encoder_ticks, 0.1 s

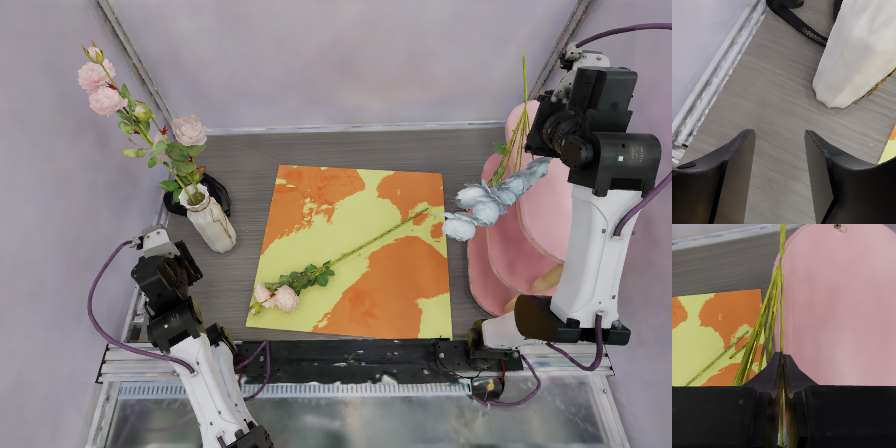R joints -4 84 128 -76 6 4, 313 -339 438, 83 -16 -53, -19 -98 -1, 1. L joints 31 21 28 -33 5 2, 191 402 170, 82 38 -43, 42 -91 0, 40. Camera -156 13 955, 49 2 -87, -1 -100 -3
2007,3005,3508,1179,2121,2098,1,2398,2286,2368,1676,2106,2076,40

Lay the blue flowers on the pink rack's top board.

1895,3017,3551,1205,1930,2001,0,2397,2286,2368,1676,2105,2076,40
